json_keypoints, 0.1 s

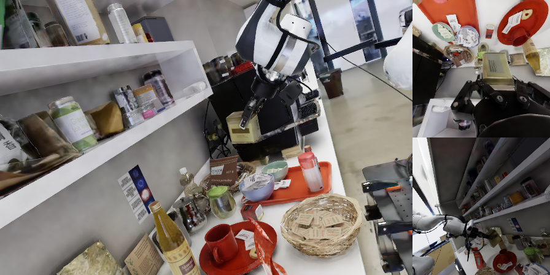R 487 -122 363, 71 -16 -68, 20 98 -1, 68. Camera 253 757 551, 39 -90 -20, -88 -30 -37
{"arm": {"points": [401.1, -102.8, 444.9, 477.9, -164.9, 363.7, 495.9, -78.5, 362.6]}}

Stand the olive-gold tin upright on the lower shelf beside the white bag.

{"arm": {"points": [433.8, -156.6, 524.8, 514.6, -199.1, 443.3, 524.8, -152.3, 443.1]}}
